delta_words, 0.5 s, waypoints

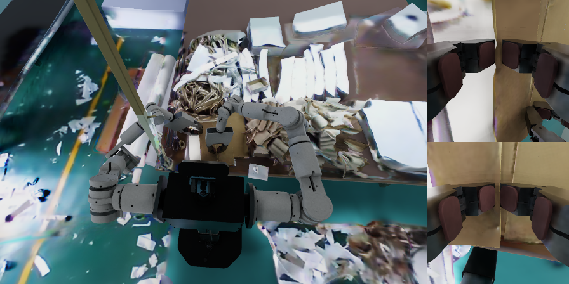R 11 1364 644, -8 100 -1, 99 8 8, 13. L -102 1366 796, 54 83 12, 84 -55 4, 14. Camera 1393, 0 88 47, 100 0 0

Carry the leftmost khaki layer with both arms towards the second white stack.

R left 2 down 1 near 2 tipaway 0 close 1 L down 1 near 1 tipaway 0 open 1
